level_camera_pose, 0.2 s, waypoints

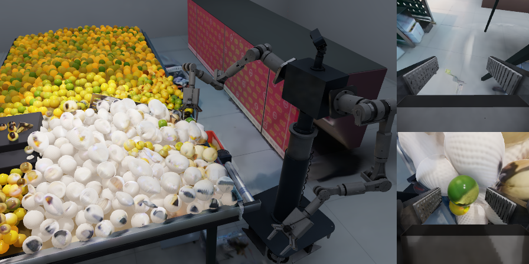R -54 1063 1697, -6 91 -41, -97 5 25, 76. L 347 1245 900, -67 65 -36, -49 -2 87, 81. Base. Head -37 34. Camera 1150, 0 56 83, 100 0 0
R487766674494591459403505525076 L587811475433565464451498587081 B500500500 E500500

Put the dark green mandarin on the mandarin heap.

R486768673494591459403504525068 L586811475434566464451498587081 E501500
